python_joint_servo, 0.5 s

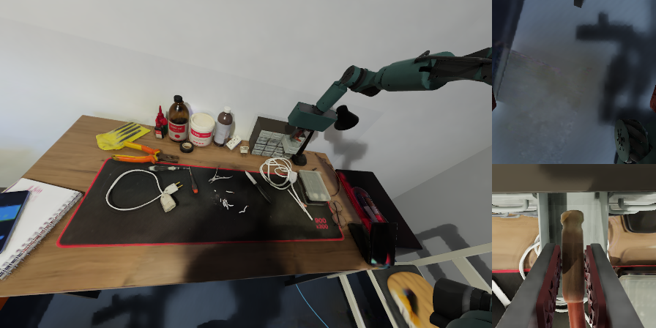R joints 66 74 72 57 10 50 -9, 779 -532 189, 23 -8 -97, -32 -95 0, 12. L joints -82 -89 105 -102 18 46 -23, 393 407 -329, 29 0 -96, 2 -100 0, 86. Base. Head -28 52. Camera 389 -21 558, 54 -44 -72, -37 -89 27
right.servo_j([1.158, 1.283, 1.260, 0.994, 0.175, 0.872, -0.160])
right.gripper.move(0.012)
left.servo_j([-1.432, -1.560, 1.837, -1.787, 0.318, 0.794, -0.393])
left.gripper.move(0.086)
base.move(0.000, 0.000, 0.000)
head.move(-0.488, 0.907)

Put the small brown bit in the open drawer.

right.servo_j([1.102, 1.272, 1.278, 0.991, 0.185, 0.820, -0.175])
right.gripper.move(0.000)
